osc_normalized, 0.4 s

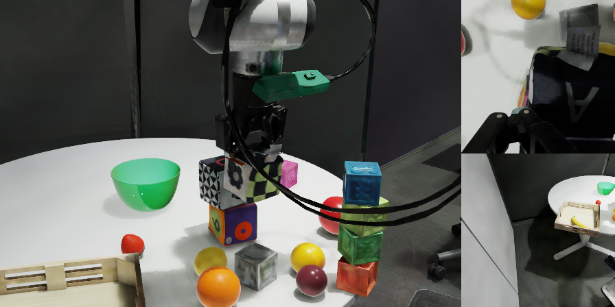R 509 -341 186, 4 1 -100, 38 92 2, 68. Camera 56 496 568, 47 -81 -36, -86 -51 0

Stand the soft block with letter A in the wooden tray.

[0.122, 0.224, 0.104, 0.008, 0.001, -0.082, 0.36]
